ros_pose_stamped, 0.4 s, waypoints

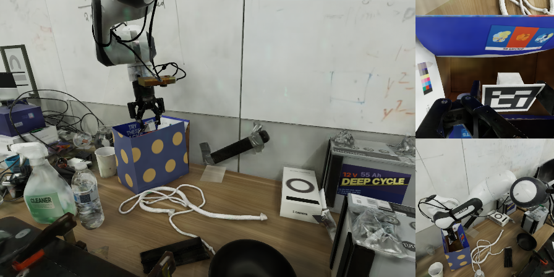R 649 290 224, -6 -15 -99, -97 26 2, 66. Camera 22 -267 468, 84 42 -35, 44 -90 -2
pose: {position: {x: 0.6491, y: 0.2898, z: 0.2242}, orientation: {x: 0.607, y: -0.790, z: 0.041, w: 0.070}}
gripper: {position: 0.0656}

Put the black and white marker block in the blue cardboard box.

pose: {position: {x: 0.6501, y: 0.2963, z: 0.1258}, orientation: {x: 0.605, y: -0.793, z: 0.041, w: 0.058}}
gripper: {position: 0.0254}
